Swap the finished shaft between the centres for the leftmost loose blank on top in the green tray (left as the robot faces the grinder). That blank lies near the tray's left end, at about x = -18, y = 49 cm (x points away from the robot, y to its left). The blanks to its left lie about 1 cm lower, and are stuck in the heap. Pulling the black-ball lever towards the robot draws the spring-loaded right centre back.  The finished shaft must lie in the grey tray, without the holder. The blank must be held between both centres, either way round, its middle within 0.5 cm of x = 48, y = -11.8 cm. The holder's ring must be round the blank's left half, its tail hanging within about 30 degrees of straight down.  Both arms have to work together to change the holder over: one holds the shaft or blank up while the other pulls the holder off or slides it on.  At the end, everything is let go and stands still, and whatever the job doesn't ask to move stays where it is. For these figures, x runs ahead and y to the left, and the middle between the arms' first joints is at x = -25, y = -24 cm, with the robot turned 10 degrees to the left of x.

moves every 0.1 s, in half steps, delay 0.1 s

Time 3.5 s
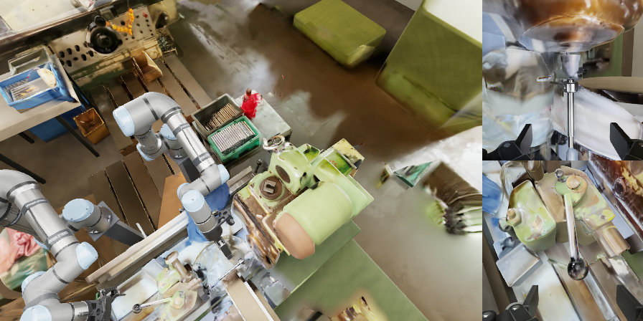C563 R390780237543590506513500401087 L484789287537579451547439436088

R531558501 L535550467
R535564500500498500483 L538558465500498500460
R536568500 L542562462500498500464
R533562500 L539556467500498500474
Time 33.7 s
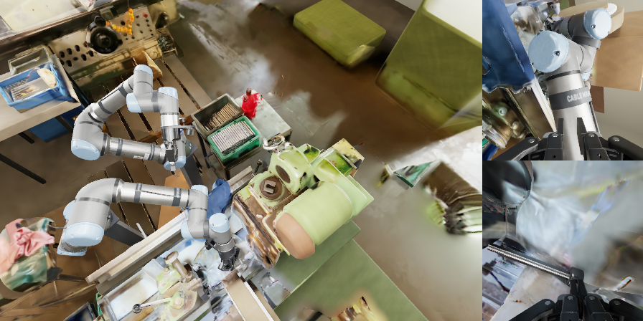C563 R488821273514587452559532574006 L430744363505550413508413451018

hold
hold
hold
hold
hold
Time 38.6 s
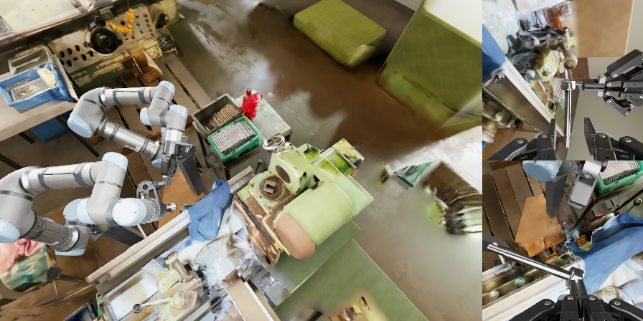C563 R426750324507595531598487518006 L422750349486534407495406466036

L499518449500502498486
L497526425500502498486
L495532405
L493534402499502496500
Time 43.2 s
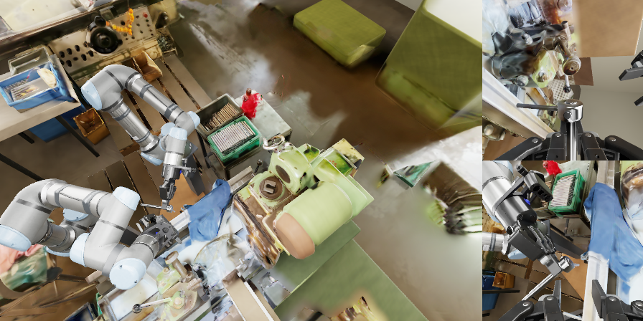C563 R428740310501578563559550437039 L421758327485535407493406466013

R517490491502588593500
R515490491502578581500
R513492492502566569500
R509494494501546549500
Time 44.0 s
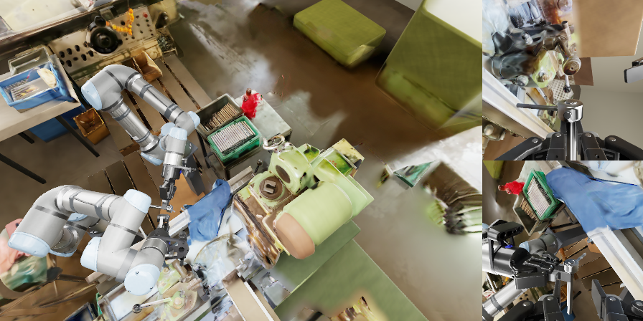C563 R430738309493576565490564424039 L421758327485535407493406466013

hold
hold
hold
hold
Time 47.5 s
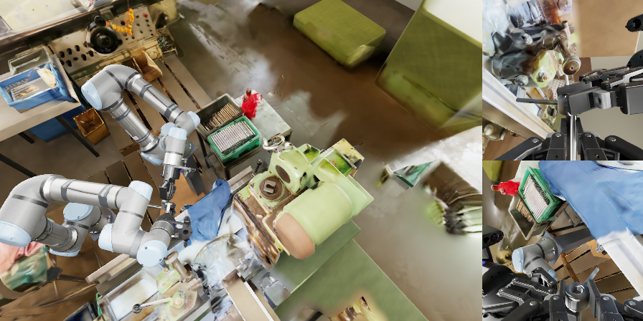C563 R430758327495576565489565424029 L421758327485535407493406466013

R530500495 L486494527518500497490
R520500496 L490488546535500494490
R512500498 L502484577557502488490
R508500499 L510480602574504483490
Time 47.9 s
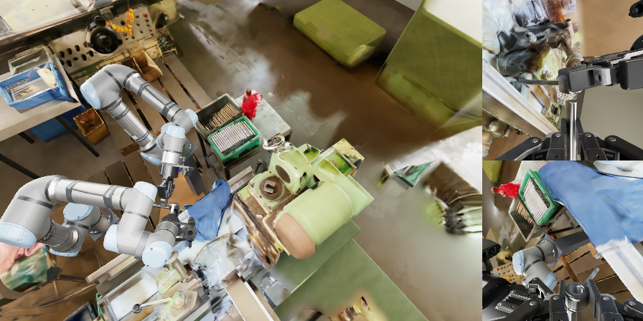C563 R433758326495576565489565424029 L420757329486540410492408460013

R504500499 L541496627579516476490
L569510646580528471490
L600528663578540468490
L624540673575550466490
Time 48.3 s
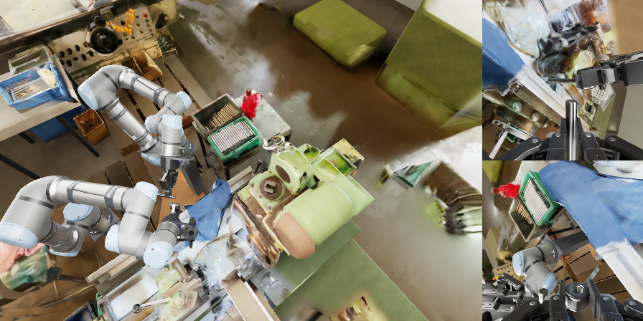C563 R434758326495576565489565424029 L425756341488567427482426436013

L637552677569554467490
L642558680563556468490
L638564683554550474490
L633570686549546477490
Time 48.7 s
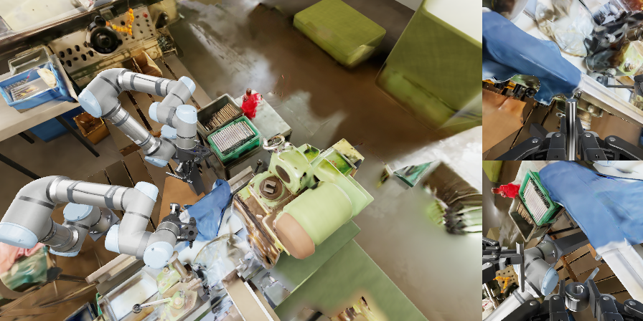C563 R434758326495576565489564424029 L441762362487587452458452423013

L623576691539538481490
L616580695534532484490
L606584698528526487490
L599590702525522490490
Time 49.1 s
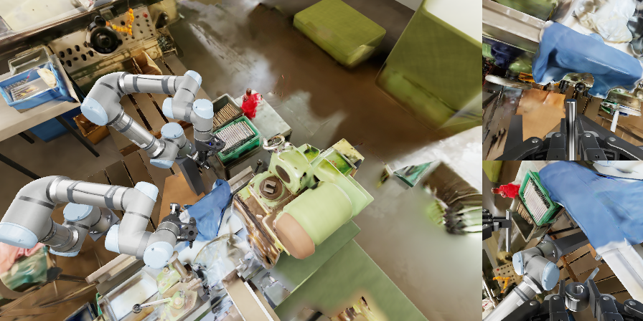C563 R434758326495576565489564424029 L457771384489595471442470425013

L595592702521520490490
L593592703519518491490
L593592703519518491490
L591592703519516491490
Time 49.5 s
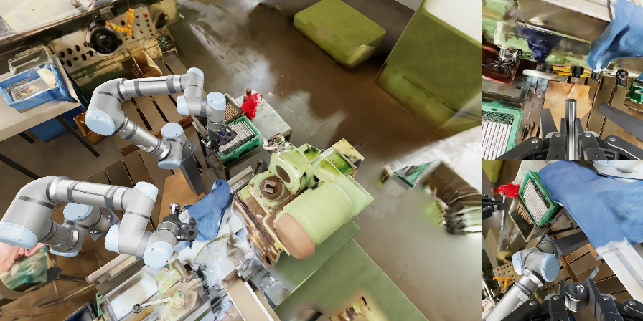C563 R433758326495576565489564424029 L469782408491598481434480428013

L591594705519516491490
L591594705517516491490
L591594705517516491490
L591594705517516491490
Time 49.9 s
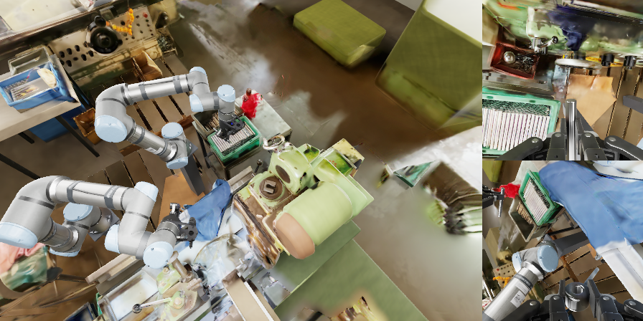C563 R433758326495576565489564424029 L481793432495599489429488431013

L579598703517516493490
L567600703515514493490
L542604702513512494490
L521608699511510496490
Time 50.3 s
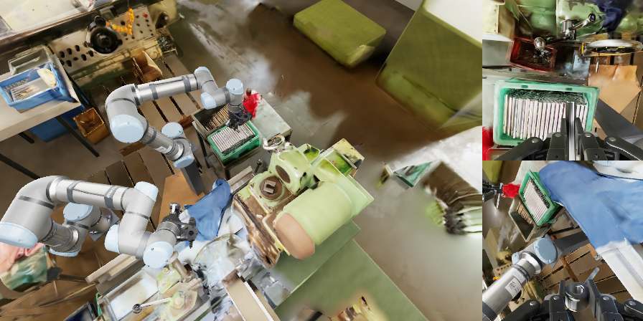C563 R433758326495576565489564424029 L491804457498600496424496435013

L493612698508506497490
L470616696506504499490
L452620696
L439622694
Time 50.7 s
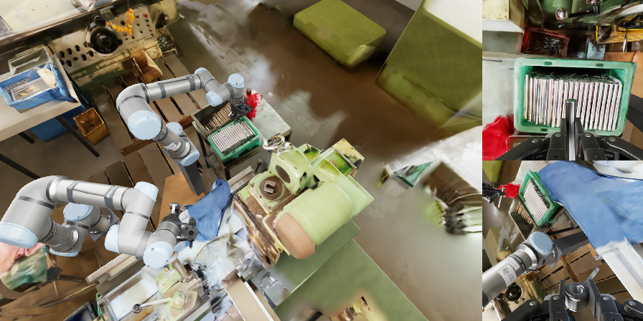C563 R433758326495576565489564424029 L492817481500600500422500438013

L431624693
L426626692
L425626692
L422626691
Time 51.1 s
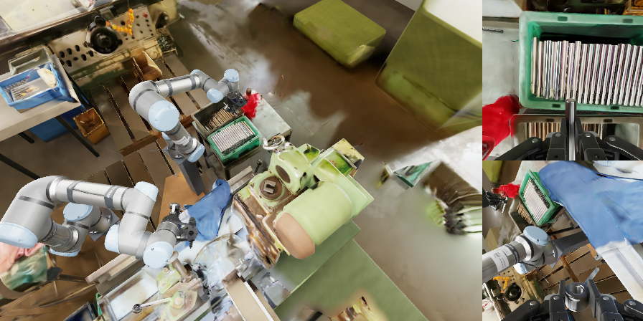C563 R433758326495576565489564424029 L485832504500600500422500438013

L430612667
L440596645
L457568599
L472544562
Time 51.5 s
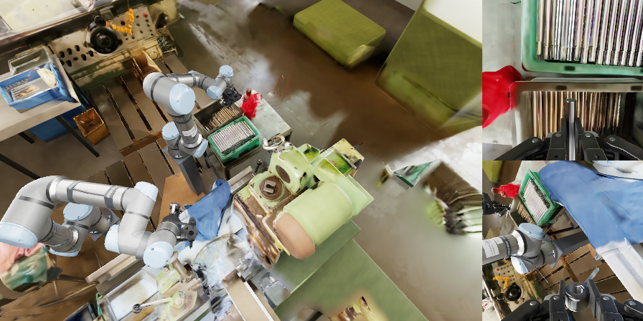C563 R433758326495576565489564424029 L477845525500600500422500438013

L484524533
L493512518
L495506509
L499502504
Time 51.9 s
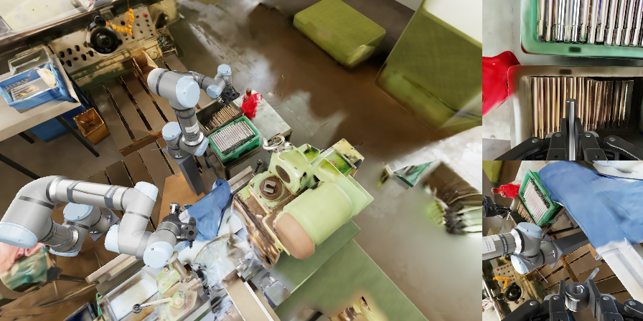C563 R433758326495576565489564424029 L475849531499600500422500438013

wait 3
L501498496
L501498496
hold
hold
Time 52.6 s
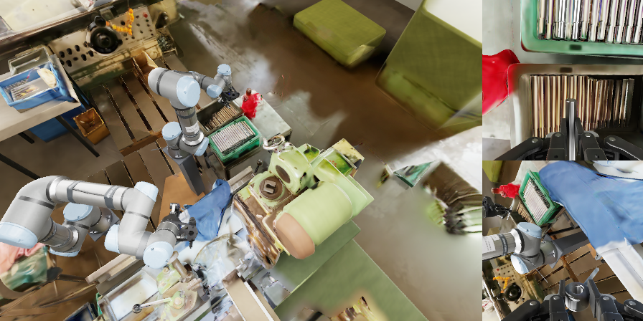C563 R433758326495576565489564424029 L475850531499600500422500438013

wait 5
L498514500
L500524500
L500560500
L502590500500502500490
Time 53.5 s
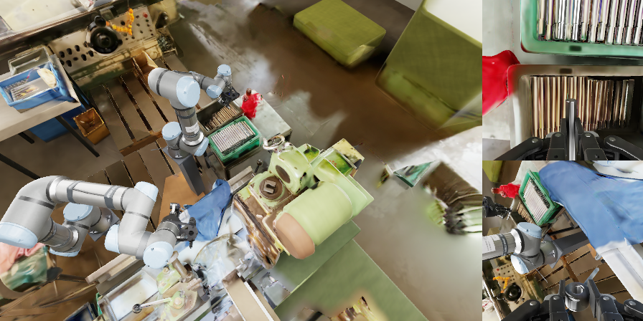C563 R433758326495576565489564424029 L475850531499600500422500438013

L502620498
L502638498
L501628496
L501610496
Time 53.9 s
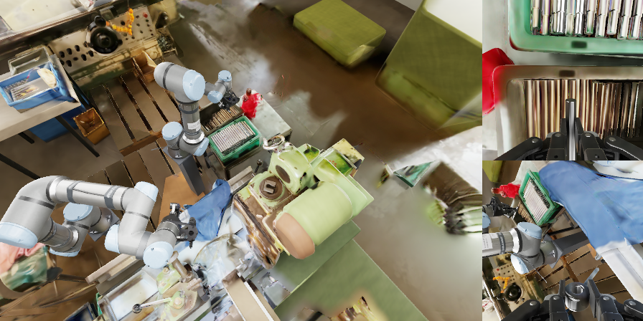C563 R433758326495576565489564424029 L475865531500600501421500438013

L500580498
L500554498
L500532498498502500514
L500518500498502500509
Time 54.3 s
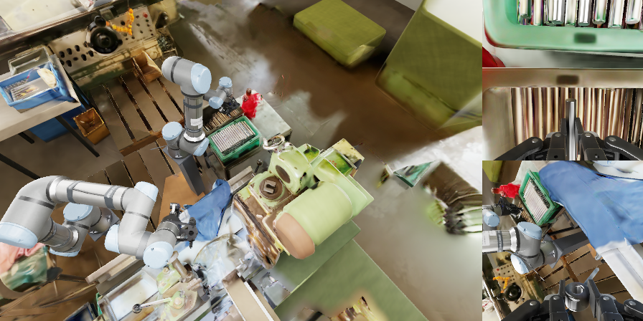C563 R433758326495576565489564424029 L475874531500600501421500438013

L500510500498500500509
L500504500500500500509
hold
hold
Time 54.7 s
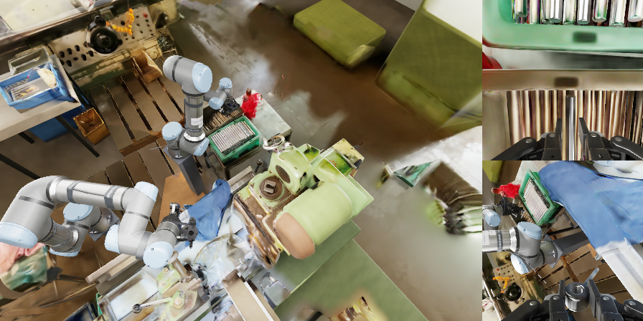C563 R433758326495576565489564424029 L475875530499600500421499439021

hold
hold
L500486500
L500474500
L503438495
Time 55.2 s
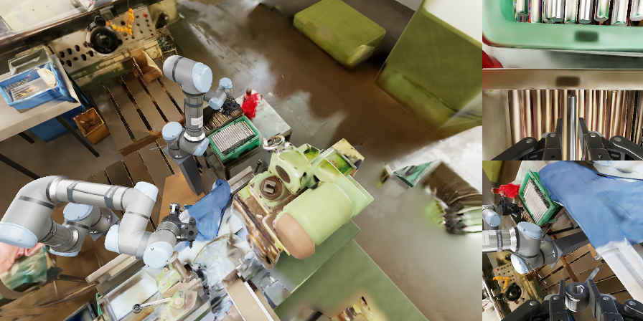C563 R433758326495576565489564424029 L475875531499600500421500439021

L505406495
L528400477495502505500
L547402457492504510500
L576424427489506516500
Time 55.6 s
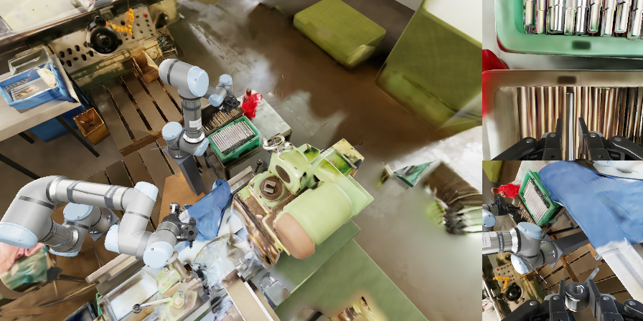C563 R433758326495576565489564424029 L476866530499600499421499439021

L599444405485508521500
L615460390484508523500
L625470380482508526500
L611478391482508524500
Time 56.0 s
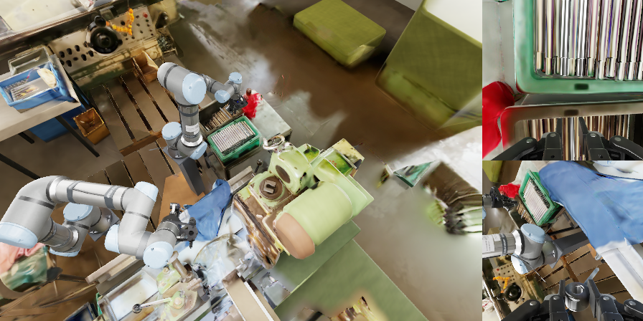C563 R433758326495576565489564424029 L489859518490599493420488442021

L597484406485508521500
L565488434489506516500
L541492458494504509500
L522496476497502507500
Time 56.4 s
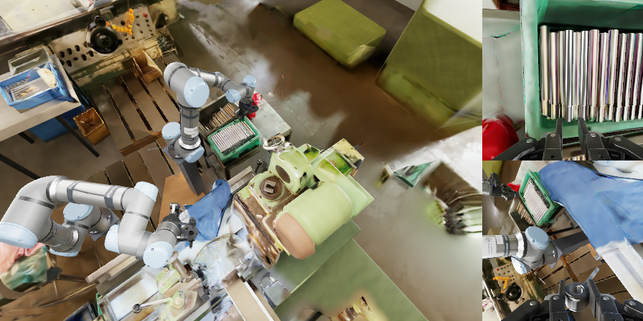C563 R433758326495576565489564424029 L499857508482598488420479445021

L510498488
L505498495
L504498497
hold
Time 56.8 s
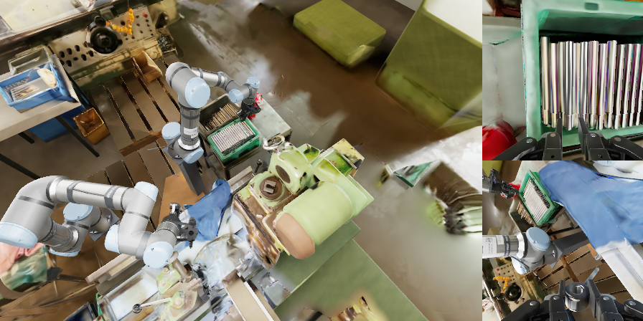C563 R433758326495576565489564424029 L501857506480597487420476445021

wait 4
L501504494
L506506489
L515512469
L526518453
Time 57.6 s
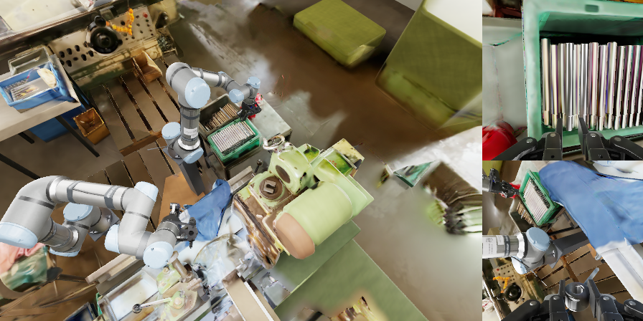C563 R433758326495576565489564424029 L501857506480597487420476445021

L538526430
L548532414
L546530415
L541528422
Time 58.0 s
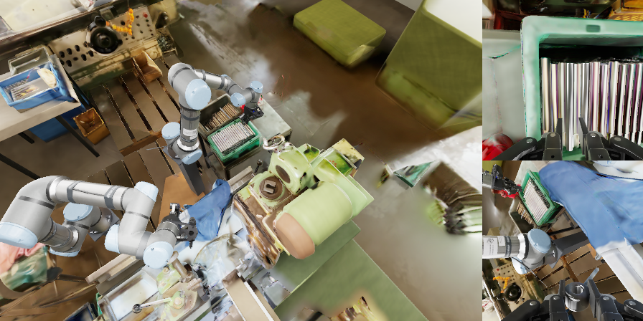C563 R433758326495576565489564424029 L506860497480597487420476445021

L529520444
L518514464
L509508480
L505504491
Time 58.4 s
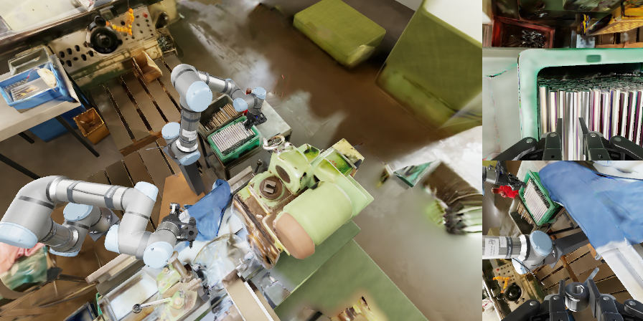C563 R433758326495576565489564424029 L509862491480597487420476445021

L501502496
hold
hold
hold
